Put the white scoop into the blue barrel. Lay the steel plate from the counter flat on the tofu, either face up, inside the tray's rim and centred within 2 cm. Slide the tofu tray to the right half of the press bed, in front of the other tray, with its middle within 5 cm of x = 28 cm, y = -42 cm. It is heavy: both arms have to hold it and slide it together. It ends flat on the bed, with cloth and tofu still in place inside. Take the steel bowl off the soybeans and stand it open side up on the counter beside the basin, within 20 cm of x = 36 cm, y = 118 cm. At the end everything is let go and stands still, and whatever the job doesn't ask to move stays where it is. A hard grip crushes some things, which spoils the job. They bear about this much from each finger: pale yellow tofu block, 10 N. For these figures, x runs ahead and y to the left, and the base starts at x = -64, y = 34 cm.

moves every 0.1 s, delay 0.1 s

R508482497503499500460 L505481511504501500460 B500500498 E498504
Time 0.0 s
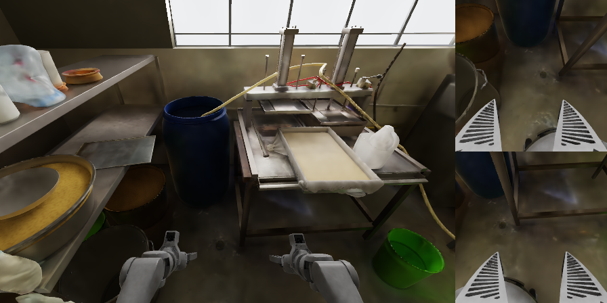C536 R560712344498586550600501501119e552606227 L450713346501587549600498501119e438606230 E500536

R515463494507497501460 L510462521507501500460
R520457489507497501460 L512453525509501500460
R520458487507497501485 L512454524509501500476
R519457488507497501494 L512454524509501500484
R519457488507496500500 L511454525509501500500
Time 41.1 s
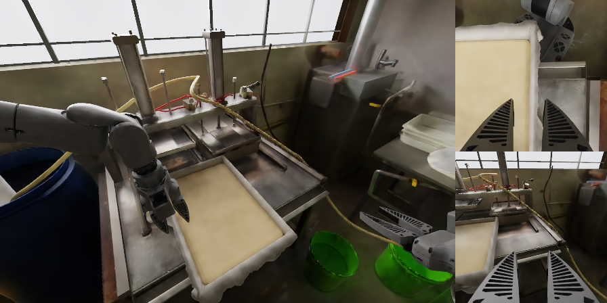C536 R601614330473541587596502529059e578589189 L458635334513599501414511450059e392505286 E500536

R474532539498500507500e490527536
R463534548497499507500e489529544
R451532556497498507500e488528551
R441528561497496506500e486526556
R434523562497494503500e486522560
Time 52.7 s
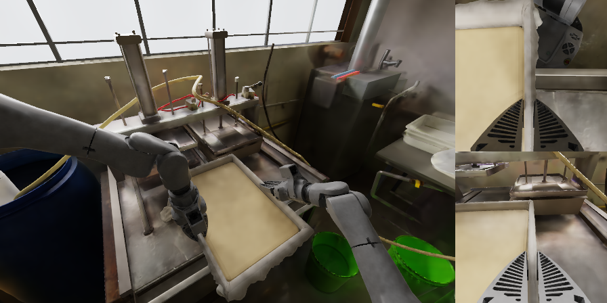C536 R538653394453555569584503555018e568607255 L475655336511599500415509448019e408513305 E500536

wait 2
R502502500 L500501501
R502503500 L500502501
R501504500 L500503501
R501505500 L500505500
R503504501 L501504501
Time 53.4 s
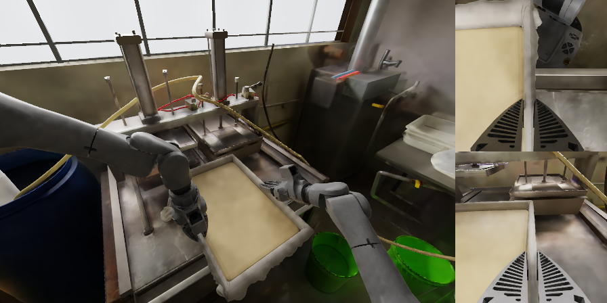C536 R538653394453555569584503555018e568607255 L475655336511599500415509449019e409513305 E500536

R505503501 L501503502
R506503502 L502502502
R508503502 L503502503
R509503502 L503501503
R510503503 L504501503
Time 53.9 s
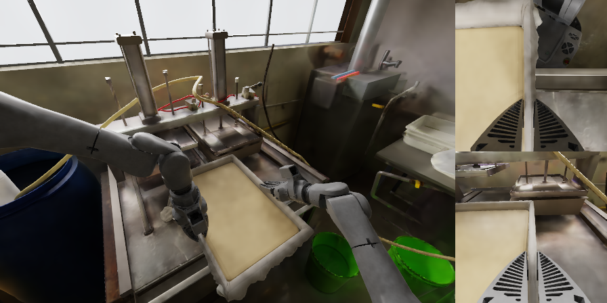C536 R538653395453555569583503555018e569607255 L475656336510599499415509449019e409514306 E500536

R511503503 L504501504
R512502504500502498500 L504501504
R513502504500502498500 L505500504502500498500
R514502504500502497500 L505500505
R515502505501502497500 L506500505
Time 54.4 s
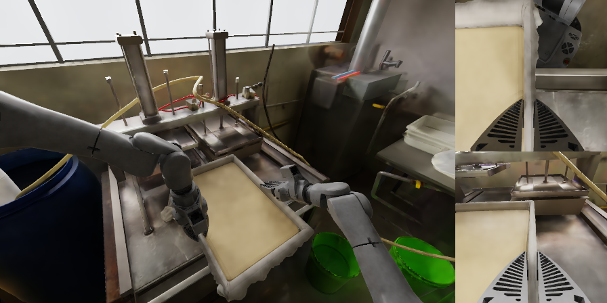C536 R539653395452555568583503556018e569607255 L475656336510599499415509449019e409514306 E500536

R516502505501502497500 L506499505
R516502506501502497500 L506499506
R517502506501502497500 L506499506
R518502506500503497500 L506499506
R519501507500503497500 L506499507
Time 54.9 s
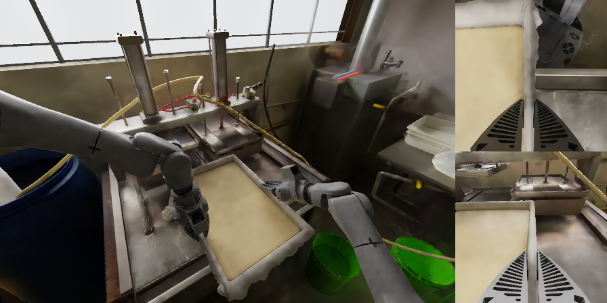C536 R539653395452555569583502556018e570607255 L476656336511599500415509449020e410514306 E500536

R520501507500503497500 L507498507
R521501507501503497500 L507498507
R522501507501503497500 L507498508
R523501507501503497500 L508499508
R523501508501503497500 L508499508
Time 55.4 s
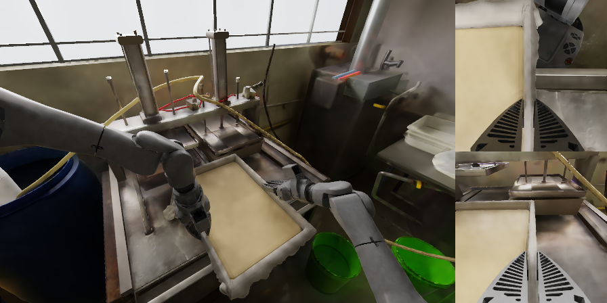C536 R541653395453555569583502555018e570607256 L477655337511599500415509449019e411514307 E500536

R523501508501503498500 L508499508
R523501508500503498500 L509500508
R525501508500503497500 L510500509
R526501508500503497500 L511500509501501499500
R526501509500504498500 L511500510
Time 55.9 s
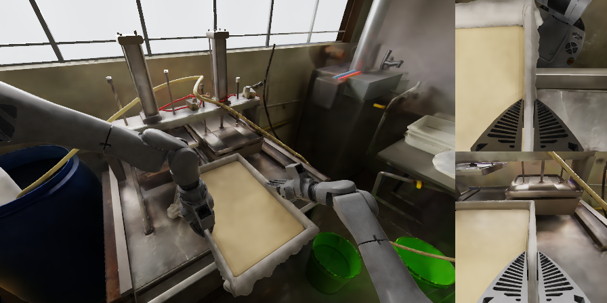C536 R545653397454555569584501555018e572607257 L480655340511599500414509449019e413514308 E500536

R525501509501504498500 L512500510
R525501509501503498500 L512500509
R523501508500503498500 L510500508
R523501508500503498500 L510500508
R524501509500503498500 L511500508
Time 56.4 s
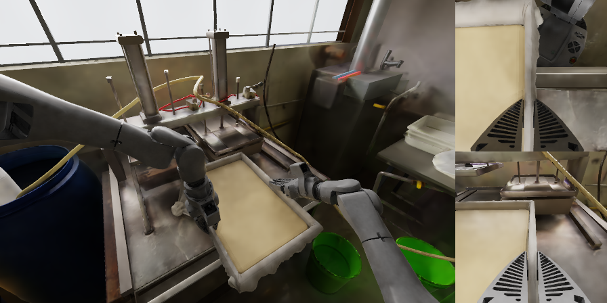C536 R550653399454555570584502554018e573606259 L484655342511599500414509450019e417514311 E500536

R525501510501503497500 L512500509
R525500510501503497500 L513499509
R523501509500502497500 L511499508
R523501509500502498500 L511500508
R523500509501502498500 L512500508
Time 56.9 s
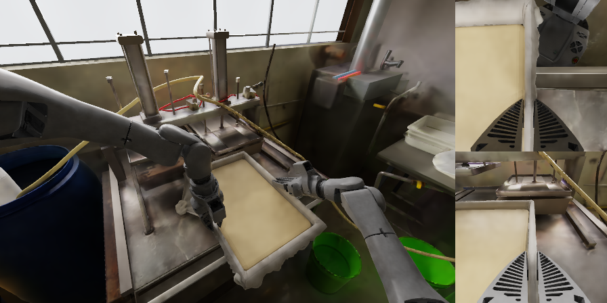C536 R554653401455555570584501554018e575605261 L488655345511599500414509450019e420515312 E500536

R524500510501503498500 L513500508
R524500510500503498500 L513500509
R522500509500502498500 L511500508
R522500509500502498500 L511499508
R522500510501502498500 L512499508
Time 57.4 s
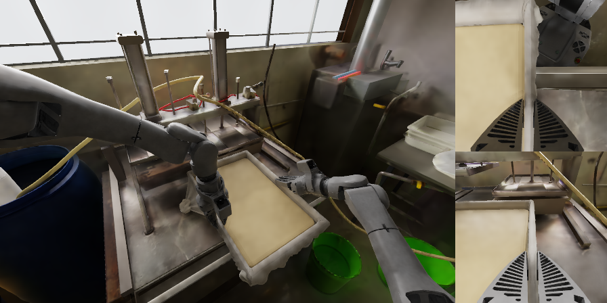C536 R557653403454556570584502554018e577604264 L492655347511599500414509450019e424516314 E500536

R523500511501502498500 L513500509
R523500510501502498500 L513500509
R522499509500502498500 L511500508
R522500509500502498500 L511500508
R522499510500502498500 L512500508
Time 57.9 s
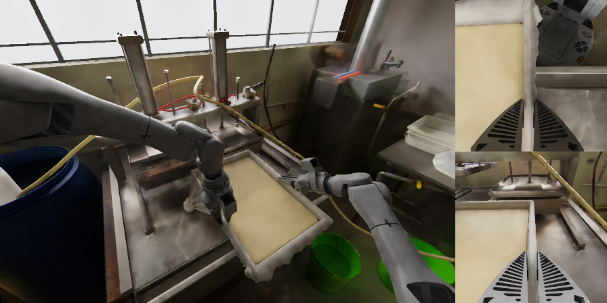C536 R561653405454555569584501554018e578603267 L496655350511599500414509450019e428517315 E500536

R522499511501502498500 L513499508
R522499511501502498500 L513499508
R521499510501502498500 L512500507501499499500
R521499510501502498500 L512500507
R521499510500502498500 L512500508
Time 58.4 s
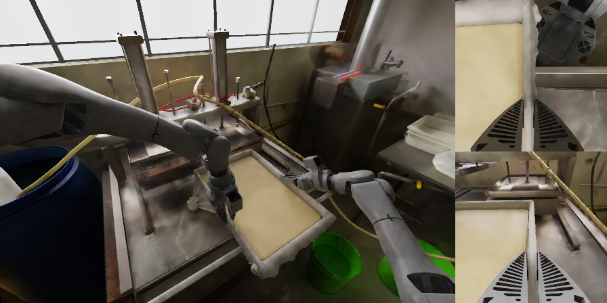C536 R565653408454555569584501555018e580601270 L500654352511599500414510449019e432517317 E500536

R522499511500502498500 L512500509
R522499511501502498500 L512500509
R520499510501502498500 L511500507
R520498510501502498500 L510500507
R520498510 L511500507
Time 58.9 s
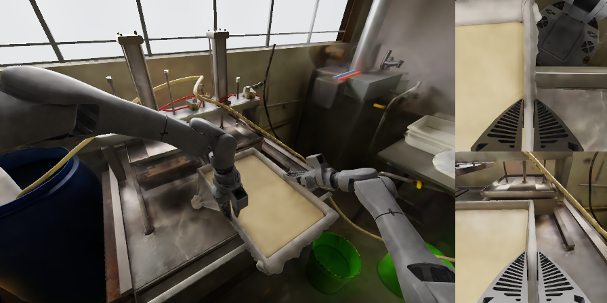C536 R569653411454555569584501555018e581599274 L504654355511599500415510449019e435518318 E500536

R521498511501502498500 L512500508
R521498511 L512500508
R520498510 L511500507
R520498509 L510501506
R520498510 L510501506
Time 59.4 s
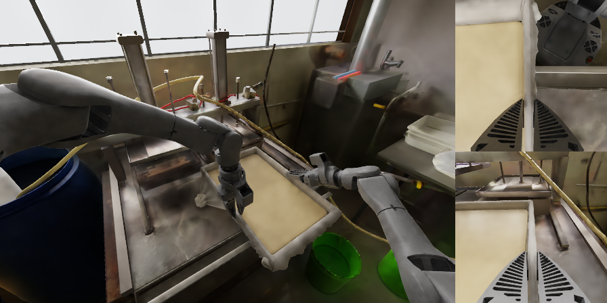C536 R573653414454555569584502555018e583597277 L508654358511599501415510449019e439519319 E500536

R521498510501502498500 L511500507
R521498510501502497500 L511500507
R520498509500502497500 L510501506
R519498509 L510501506
R520498509 L510501506
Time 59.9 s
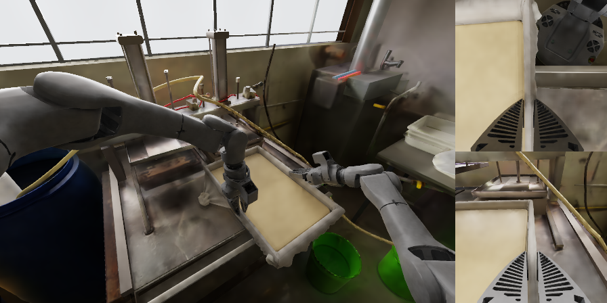C536 R577653416454556569584502555018e584594281 L511654360511599501415510449019e443521319 E500536

R520498509501502498500 L509500506
R519498508501502498500 L508500506
R518498507501502498500 L508501506
R518498507501502498500 L507501505
R517498507501502498500 L507501504
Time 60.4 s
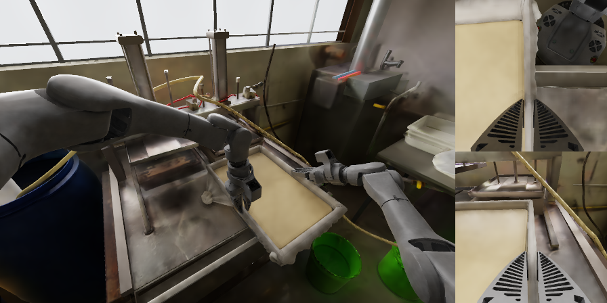C536 R580653418454556569584502554018e585592284 L514654362511599501415510449019e447522319 E500536

R513498505501502498500 L504501502
R510498503501502497500 L502501501
R508499503501502498500 L501501500
R507500502 L500501500
R506500502
